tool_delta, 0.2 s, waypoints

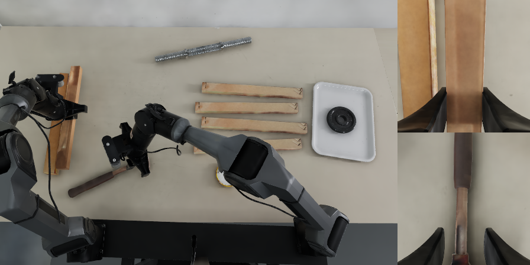R -209 793 203, -44 87 -24, -46 1 89, 37. L -405 792 349, 0 98 19, 100 -1 3, 30. Camera 851, 0 94 34, 100 0 0

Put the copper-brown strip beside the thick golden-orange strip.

R493498520500499502499 L494501516500499500484
